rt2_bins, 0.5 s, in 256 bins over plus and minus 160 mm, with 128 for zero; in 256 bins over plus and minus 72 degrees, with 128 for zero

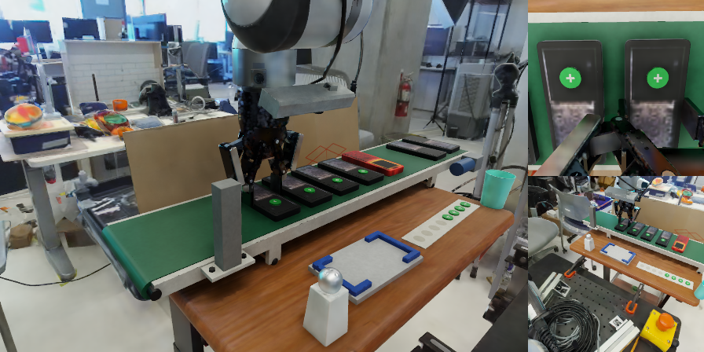R 651 130 67, 0 0 -100, -5 100 0, 53. Camera 251 422 295, 75 -55 -37, -59 -81 2

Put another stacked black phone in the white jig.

0 126 125 151 128 128 128 71
